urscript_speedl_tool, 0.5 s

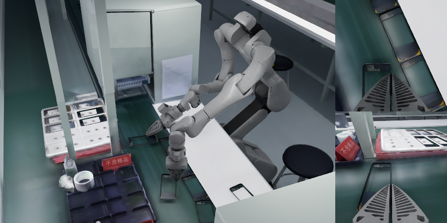R -115 1241 1580, -77 61 -18, -23 0 97, 3. L 43 1237 1210, 0 99 14, 100 0 -4, 2. Camera 1273, 0 56 83, 100 0 0

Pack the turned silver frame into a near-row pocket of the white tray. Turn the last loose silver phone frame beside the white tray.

speedl(in_tool([0.127, 0.047, -0.015, 0.04, 0.00, -0.04]), a=5) # right
rq_move(255) # right
speedl(in_tool([0.179, -0.120, -0.012, 0.14, 0.12, -0.80]), a=5) # left
rq_move(255) # left
